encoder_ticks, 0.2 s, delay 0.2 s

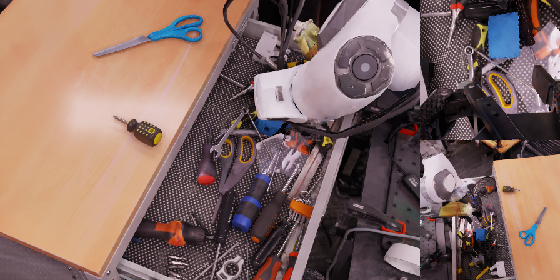R joints -20 -4 31 -161 -71 156 6, 386 35 -15, 31 -37 -88, -88 23 -41, 51. Camera 313 591 713, 19 -53 -83, -94 -34 0
1821,2000,2401,218,1244,3818,2117,51

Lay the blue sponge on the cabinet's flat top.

1809,1995,2413,210,1247,3813,2115,50
